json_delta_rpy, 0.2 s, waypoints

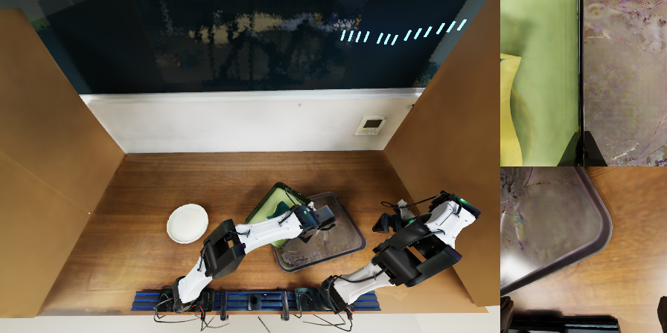R 190 -489 158, 10 27 -96, -31 -91 -29, 91. L 237 -173 114, 37 -8 -92, -61 -77 -18, 3. Camera -62 3 879, 63 1 -78, 0 -100 -2

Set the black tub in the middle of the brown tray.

{"right": {"position": {"x": 0.0, "y": 0.0, "z": -0.1}, "rotation": {"roll": -0.1, "pitch": 0.0, "yaw": -0.1}, "grip": 1.00}, "left": {"position": {"x": -15.6, "y": -58.0, "z": 14.9}, "rotation": {"roll": -0.2, "pitch": -3.5, "yaw": -17.0}, "grip": 0.00}}
